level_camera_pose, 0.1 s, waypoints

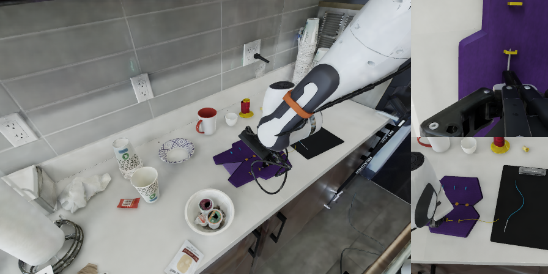R 201 614 528, 0 100 0, -47 0 88, 1. Camera 631, -4 65 76, 100 6 0
R550653382500600500453500588001

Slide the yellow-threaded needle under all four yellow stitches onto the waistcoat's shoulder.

R549653381500600499453501588000
